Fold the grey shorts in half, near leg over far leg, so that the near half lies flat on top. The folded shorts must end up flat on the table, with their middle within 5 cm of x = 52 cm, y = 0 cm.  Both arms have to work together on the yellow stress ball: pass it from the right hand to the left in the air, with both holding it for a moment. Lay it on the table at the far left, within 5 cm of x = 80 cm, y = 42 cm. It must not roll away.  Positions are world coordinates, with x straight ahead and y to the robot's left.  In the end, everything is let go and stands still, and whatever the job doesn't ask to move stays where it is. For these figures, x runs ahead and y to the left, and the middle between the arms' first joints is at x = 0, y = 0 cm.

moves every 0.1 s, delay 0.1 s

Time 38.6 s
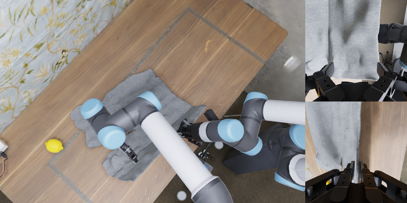C573 R526811308450586511559544432010 L476803283539580455559441445085

R507493501498500498490 L491491497504501503500
R508493501498500499490 L491491496503501503500
R511491502497500498490 L487489495504500504500
R510491502497501498490 L487488495505500504500
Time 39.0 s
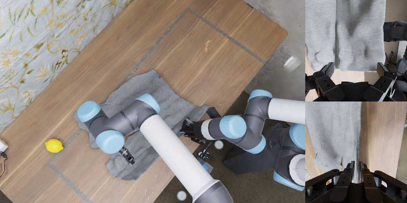C573 R529808308452587508560540431010 L472800282536584459561445443085

R510492502497501497490 L487488495505500504500
R507494501 L491491497504501503500
R507494501498500499490 L491491497503500503500
R508492502498500499490 L489490497504500503500
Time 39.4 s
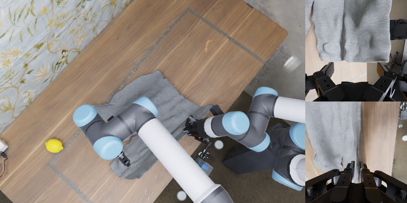C573 R533806309454589506561536430010 L468797280533587462563450441085

R510491502497500498490 L487488495505500504500
R510491502497500498490 L487488495505501504500
R510491502497500498490 L487488495504501504500
R507493502 L491491496503500503500
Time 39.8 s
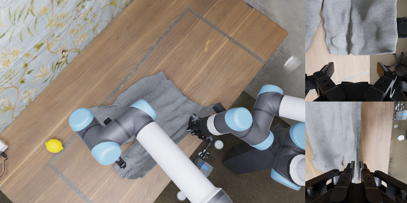C573 R536804309457590503562532428010 L464794279529590467565456438085

R507493501498500498490 L491491496503500503500
R507493501498500498490 L490490496504500503500
R510491502497500498490 L487489495505500504500
R510491502497500498490 L487488496505500504500
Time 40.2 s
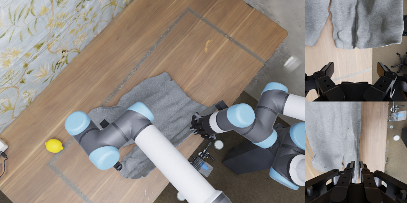C573 R539802310459591500563528428010 L460791277526592470567460437085

R510490502497500498490 L487488496505500504500
R506492501 L491491496503501503500
R507493502498500499490 L491491496503500503500
R508493501498500498490 L490490496504500504500
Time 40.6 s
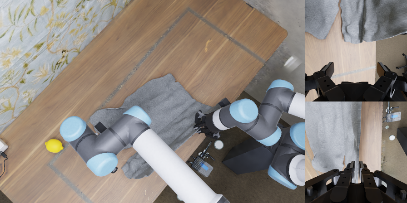C573 R542799310462592497564524427010 L456788276523594474568466435085

R510491502497500498490 L488488495505500504500
R509490501497500498490 L488488495505501504500
R510491502497500498490 L488488495504501504500
R507493501 L491491497503500503500
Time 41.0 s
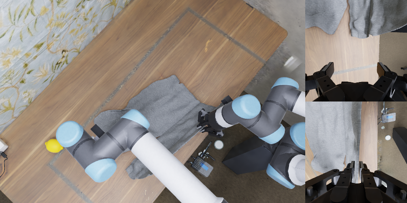C573 R546797310464593494564520426010 L452785274519596479569472434085

R507493502498500499490 L491491497503500503500
R507492502498500498490 L490490496504500503500
R510490502497500498490 L487488495505501504500
R510491501498500498490 L487488495505500504500
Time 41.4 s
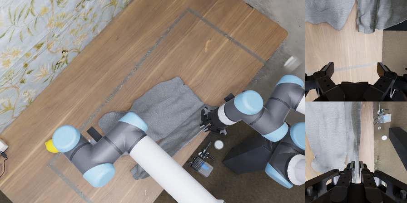C573 R548795311467594491565516426010 L449783273516597482570476433085

R509491502498500498490 L488488496504500504500
R507493501 L491490497503500503500
R506493502498500499490 L492490498503501503500
R506494501498500499490 L492491498504500503500
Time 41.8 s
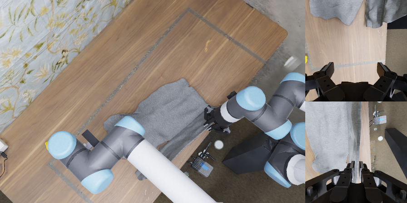C573 R552793311470595489565512425010 L445780271512598486571482432085

R506494502 L492491497504500504500
R506495501498500499490 L493491497504500503500
R506495501 L494492497503501503500
R505495501498500499490 L494493497503500502500
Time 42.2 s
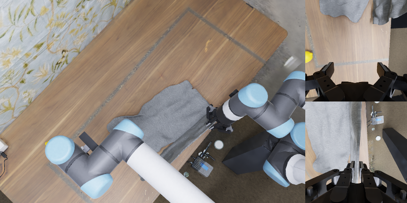C573 R554791312471595486566509425010 L442777270509599490572487431085

R504495501 L495494498502500502500
R503495501499500499490 L496495498502500502500
R503496500 L496495499
R503496500499501499490 L496495498502500502500
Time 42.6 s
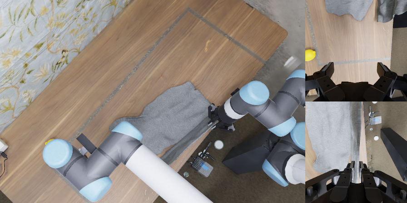C573 R555790312472595485566507425010 L440776270507599493572490431085

R503496501 L497495498502500502500
R503496501 L497496498503500502500
R502497501499500500490 L498497499502501502500
R502497500 L498497499502501502500
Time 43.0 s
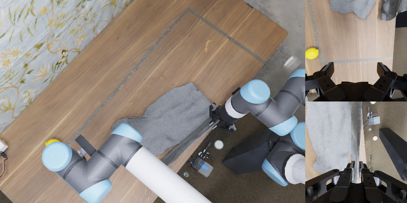C573 R556789312473595484565506425010 L438775269505600495572493431085

R502497500 L499497499
R502497500 L499497499502500501500
R501498501500500499490 L499498498
R501497501 L499497498502500502500
